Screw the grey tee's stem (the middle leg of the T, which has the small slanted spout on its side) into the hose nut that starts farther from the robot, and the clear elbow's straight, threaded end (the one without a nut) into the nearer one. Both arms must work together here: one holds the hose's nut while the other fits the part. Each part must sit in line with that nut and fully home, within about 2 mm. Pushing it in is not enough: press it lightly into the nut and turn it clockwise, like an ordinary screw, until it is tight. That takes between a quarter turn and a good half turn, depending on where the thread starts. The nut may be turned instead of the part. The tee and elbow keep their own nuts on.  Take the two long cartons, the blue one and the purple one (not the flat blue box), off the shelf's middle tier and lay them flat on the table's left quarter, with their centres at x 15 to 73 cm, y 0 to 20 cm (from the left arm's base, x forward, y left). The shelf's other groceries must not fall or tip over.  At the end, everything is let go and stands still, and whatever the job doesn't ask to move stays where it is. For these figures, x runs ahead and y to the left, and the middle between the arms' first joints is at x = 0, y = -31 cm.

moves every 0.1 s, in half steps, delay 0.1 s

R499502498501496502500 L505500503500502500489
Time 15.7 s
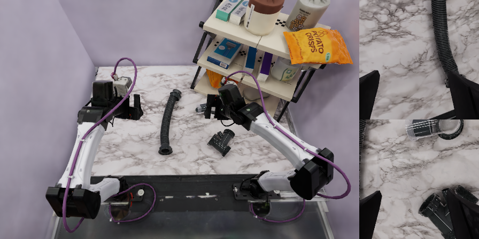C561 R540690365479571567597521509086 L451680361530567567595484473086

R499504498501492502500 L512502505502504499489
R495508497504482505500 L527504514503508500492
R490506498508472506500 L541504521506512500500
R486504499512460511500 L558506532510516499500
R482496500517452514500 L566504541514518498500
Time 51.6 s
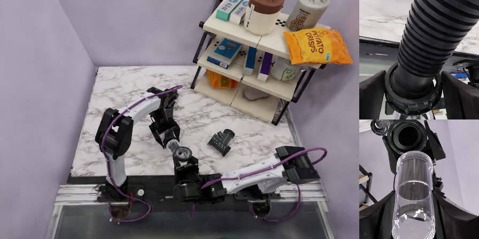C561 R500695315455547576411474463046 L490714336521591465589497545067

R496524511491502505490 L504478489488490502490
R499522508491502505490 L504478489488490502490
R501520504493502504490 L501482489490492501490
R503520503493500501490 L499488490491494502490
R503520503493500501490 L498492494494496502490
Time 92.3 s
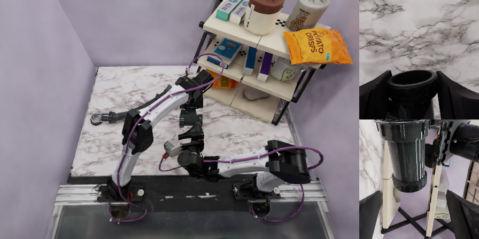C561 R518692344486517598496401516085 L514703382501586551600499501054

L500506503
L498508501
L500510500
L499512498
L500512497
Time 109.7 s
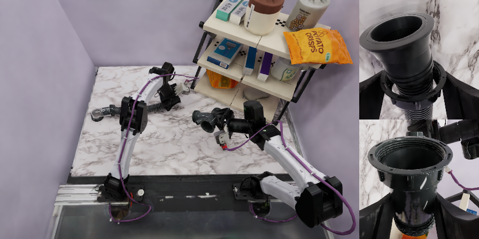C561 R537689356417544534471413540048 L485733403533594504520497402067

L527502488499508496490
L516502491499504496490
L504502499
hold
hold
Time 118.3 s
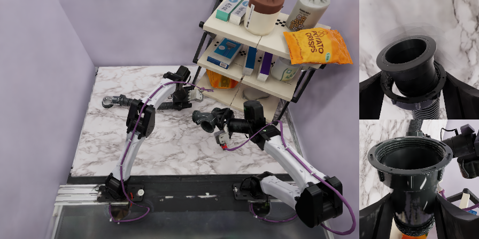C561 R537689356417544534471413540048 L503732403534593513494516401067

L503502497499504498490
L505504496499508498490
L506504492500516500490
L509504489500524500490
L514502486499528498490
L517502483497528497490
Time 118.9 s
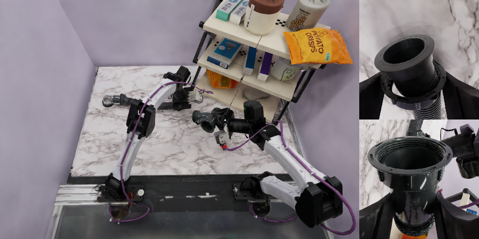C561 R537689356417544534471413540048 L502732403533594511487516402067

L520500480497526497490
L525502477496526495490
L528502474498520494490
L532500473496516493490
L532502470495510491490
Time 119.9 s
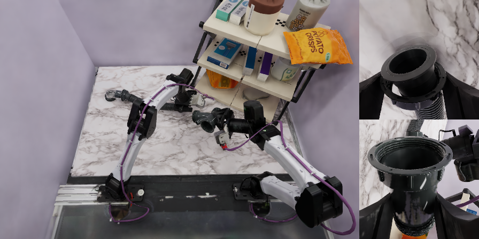C561 R537689356417544534471413540048 L507732400534594509476517405067

L527496480500468500490
L523494484503466503490
L521490490505466503490
L526484494511470504490
L529482497511474501490
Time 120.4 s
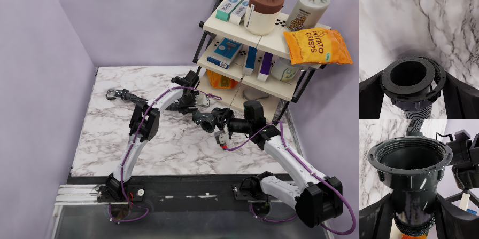C561 R537689356417544534471413540048 L510732397529595515491518402067

L528480500511480501490
L527480504510484497490
L519480510509488495490
L514480514508492494490
L511480517508492494490
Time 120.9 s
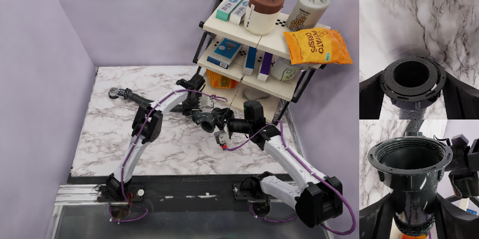C561 R537689356417544534471413540048 L513732395524595519497520402067

L509484516508494494490
L506486513506494495490
L506488513506496495490
L506488513507496496490
L505488512507498496490
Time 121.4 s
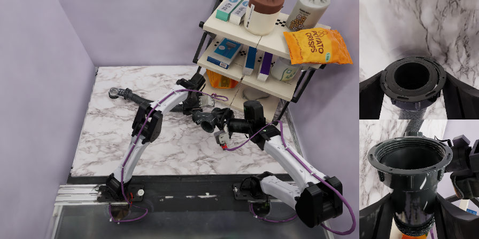C561 R537689356417544534471413540048 L513731396525595520500521402067

L503490510506498498490
L502490506
L500492503
L500492503
L500492503
L498492501
L500494500
L498494501
L500494500
L500494500
L500494500
L500494500
L500494500
L500494500
L500494500
L500494500
L499490496499504496490
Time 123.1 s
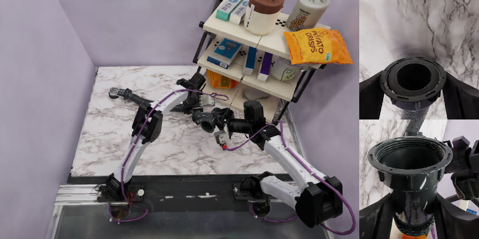C561 R537689356417544534471413540048 L514730397525594523501523403067

L499484493498506494490
L500472482496514485490
L505458472494520477490
L506448461490528466490
L508436460488532458490
L509438458487536453490
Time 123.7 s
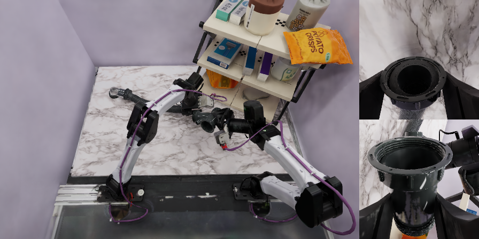C561 R537689356417544534471413540048 L513725391533593517495520402067

R500500503 L513442453486540449490
R503498513498498494490 L516452445486542449490
R506494523498496491490 L518460441484542450490
R506494523498496491490 L522470455487534459490
R499502524497494490490 L525470458487532459490
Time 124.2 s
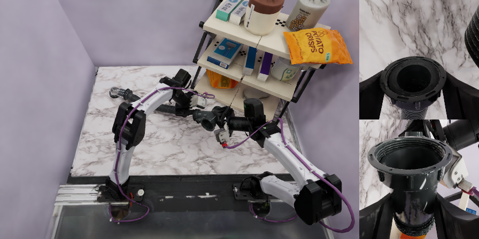C561 R538688359418546535469414540048 L511716383554584504482516403067

R494510518497492490490 L523472459488530461490
R491510521497492490490 L520474455486528462490
R493508514498492491490 L517474467490522469490
R491510508502494493490 L519474473491518471490
R490512506502494493490 L516480479492514475490
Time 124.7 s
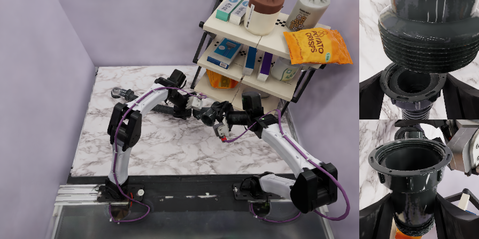C561 R537688363419550532464416540048 L513713378565576493472515405067

R485514507503494495490 L509486479490512479490
R485516510503496495490 L506486482490512479490
R485510510503496495490 L507486484492510481490
R482506510507496496490 L507486484491510484490
R482506510507496496490 L507488484493508485490
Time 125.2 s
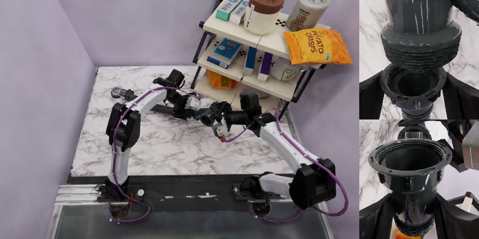C561 R536690364420552531462417540048 L513712376568573490470516406067

R485502510507496496490 L508488488493508485490
R488502507507496496490 L508488485491508486490
R491502508506498498490 L510488487491508486490
R492500506506498498490 L508490488491506486490
R491500505 L508492488491506489490
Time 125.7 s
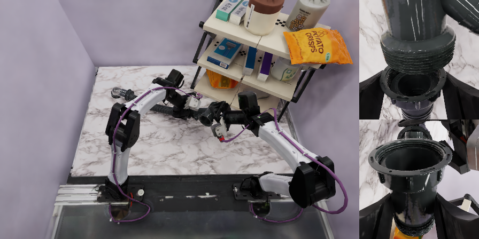C561 R535691364420552531461416538048 L513712376570571489468516407067

R491502505 L508494488494504492490
R493502504 L507496489493502495490
R495502504 L505498493
L505500496
hold
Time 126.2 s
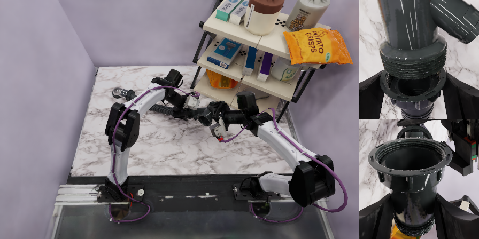C561 R534691365420552531460416537048 L514710375573567485467515407067

hold
hold
hold
R501504502501498502504 L500502503501500502504
R501508504504496505500
R501516507508492509500
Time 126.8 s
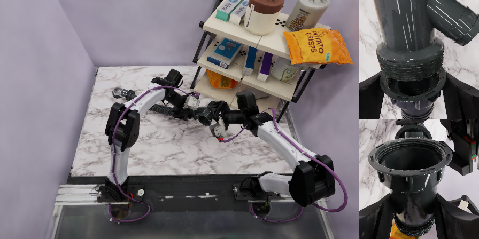C561 R534691365420551531460416535048 L514710374573567485467515407067

R504524507509488514500
R496532501505488512500
R490530501502490512500 L500504503
R480520498502490509500 L498504501
R477518498499492508500 L498504501
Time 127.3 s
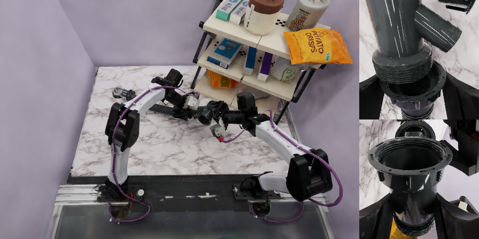C561 R534694369418547532461413530048 L514710375573567485467515407067

R481516493497494505500 L498504501
R480518488495494504500 L501504502
R483520489494496505500 L506500498
R483522489494496505500 L506500498
R482524491493496504500 L510496497
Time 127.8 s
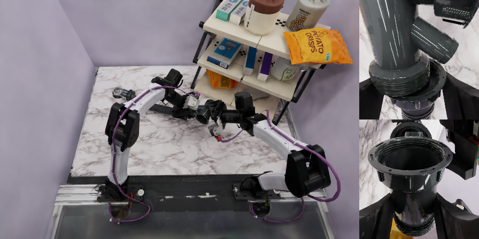C561 R532695370417545532462412527048 L513710375572568486468515407067

R481524490493496504500 L518492493
R481524490493496504500 L521488490
R481522490494496502500 L524486491498502494500
R484516490495496504500 L525486489498502491500
R489512491 L524488488496504493500
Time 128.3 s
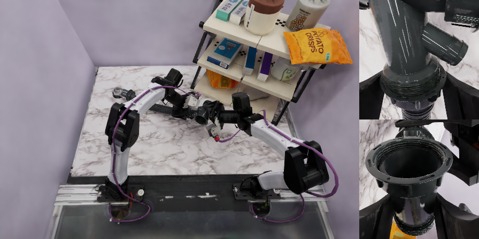C561 R530697370416546530462412528048 L513711376570570488469515406067

R492512491 L525488487498506491500
R492512491 L525490487498506491500
R492512491 L525490487498506491500
R492512491 L524490488498506491500
R492512491 L524490488498506491500
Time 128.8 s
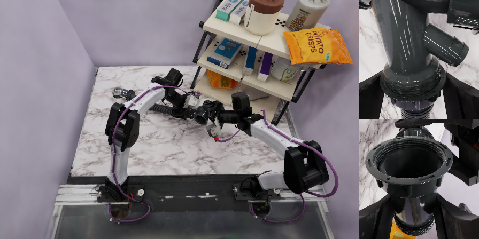C561 R530697370416545531462412528048 L512711376570571488470514406067

R492512491 L524490488501506492500
R492512491 L524490488501508492500
R491512489497500503490 L524490488501508492500
R490512488498502501490 L524490488501508492500
R488512486498504501490 L524490488501508492500
R489512483500506500490 L525488487499508490500
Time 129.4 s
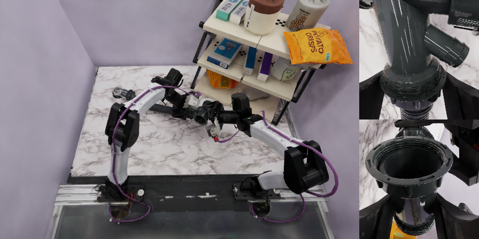C561 R529697371416545532463411527048 L512711376569571489471514405067

R491510484484512506490 L527488485498508488500
R493508485469518513490 L527488485498508488500
R494508487456522519490 L527488485498508488500
R494508490449526520490 L527488485498510488500
R494506490446526522490 L527488485500510487500
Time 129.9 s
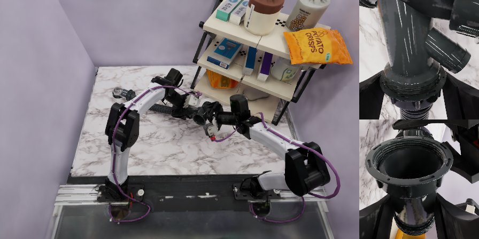C561 R529698370417544535469413538048 L512711376569571489471513405067

R492504491443528522490 L528486487500510487500
R492502494441528523490 L528486487500510487500
R492502494441528523490 L528486487500510487500
R491502495441528523490 L528486487500510487500
R490500498441528523490 L528486487500510487500
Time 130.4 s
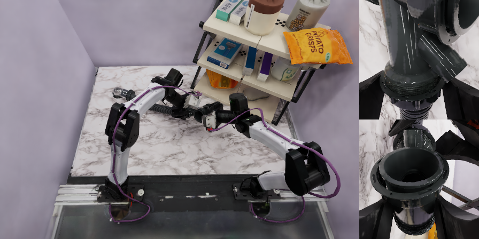C561 R529698369418544536488425566048 L512711376569572489471513405067

R490500498441530523490 L528486487500510487500
R492500499441530523490 L528486487500510487500
R492498499442530525490 L528486487500510487500
R493498501442530525490 L530484486500510487500
R493496501445528525490 L530486486500508487500
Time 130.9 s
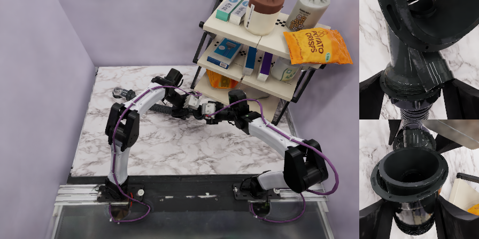C561 R528699369418546536510450586048 L512711376569572489471513405067

R494496502447528524490 L528486487498508488500
R497496503447528524490 L527486488498508488500
R495494504447530524490 L525486487498508488500
R498494504445530525490 L525486487498506488500
R498494504445530525490 L525486487497506490500
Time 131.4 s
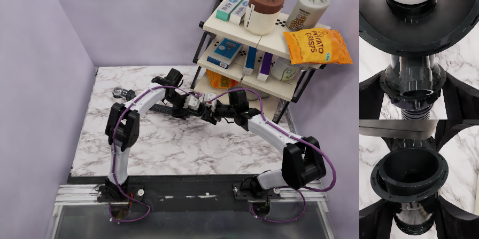C561 R528699369419546536529479593048 L512711376569572489469515406067

R500494506445530525490 L525486487497506490500
R501494507445532525490 L525486487497506490500
R501492507445532525490 L525486487497504490500
R501492507446532522490 L524486485497504490500
R502494509444534523490 L525486487497504490500
